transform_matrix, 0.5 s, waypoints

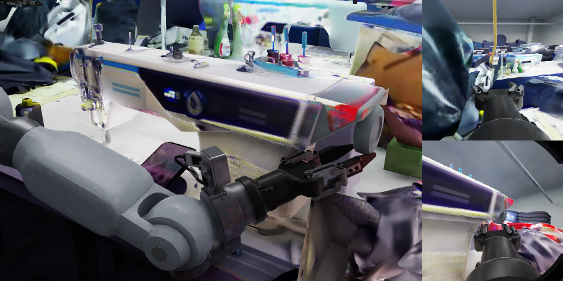R 351 -935 126, 81 -54 23, -58 -80 14, 49. L 655 205 226, 95 -14 -28, -15 -99 0, 90. Camera -294 -1108 419, 76 51 -40, 56 -83 0
right matrix: -0.111 -0.582 0.806 0.351 0.250 -0.801 -0.544 -0.935 0.962 0.141 0.234 0.126; gripper: 0.049
left matrix: 0.273 -0.149 0.951 0.655 -0.044 -0.989 -0.142 0.205 0.961 -0.003 -0.276 0.226; gripper: 0.090

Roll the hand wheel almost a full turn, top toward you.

right matrix: -0.108 -0.590 0.800 0.347 0.245 -0.796 -0.554 -0.944 0.963 0.136 0.231 0.123; gripper: 0.045
